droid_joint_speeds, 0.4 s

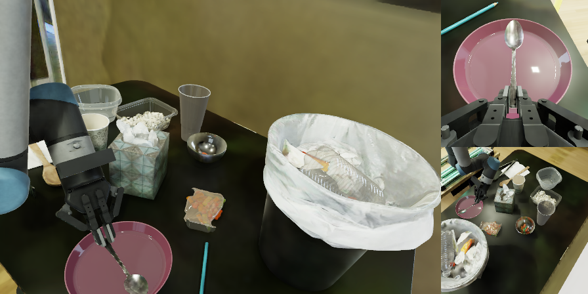R joints -199 -48 150 -201 -129 74, 309 -129 30, -8 -64 -77, -99 12 0, 9. Camera 128 -482 507, 70 46 -54, 63 -77 15

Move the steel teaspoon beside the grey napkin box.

[0.02, -0.93, -0.27, 1.32, 0.17, 0.12, 1.00]
